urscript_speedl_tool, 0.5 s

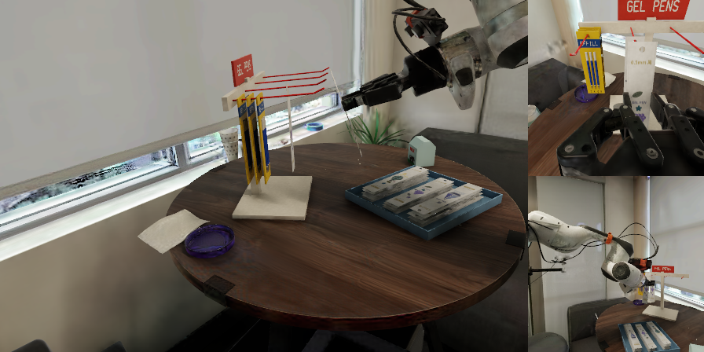R 150 151 677, -93 33 16, 18 2 98, 32. Camera 386, -4 39 92, 100 9 0

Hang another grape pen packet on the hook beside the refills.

speedl(in_tool([-0.002, -0.001, 0.000, 0.01, 0.01, -0.01]), a=5)
rq_move(255)
